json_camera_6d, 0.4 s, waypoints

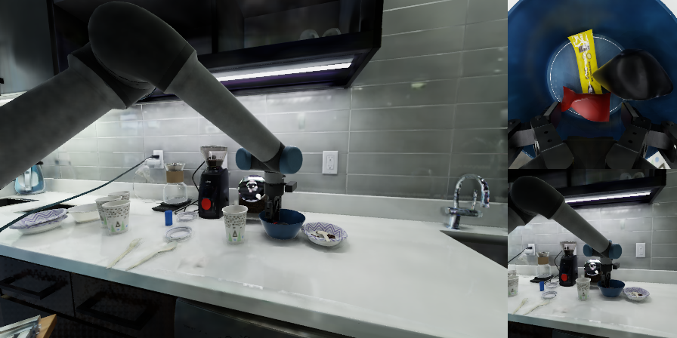R 77 204 682, 0 100 10, -40 9 -91, 70. Camera 310, 0 -100 -10
{"arm": {"position": [0.077, 0.204, 0.682], "rotation": [0.915, 0.042, -0.402, -0.404, 0.088, -0.911], "gripper": 0.070}}

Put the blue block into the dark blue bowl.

{"arm": {"position": [0.076, 0.182, 0.680], "rotation": [0.915, 0.042, -0.402, -0.404, 0.086, -0.911], "gripper": 0.070}}
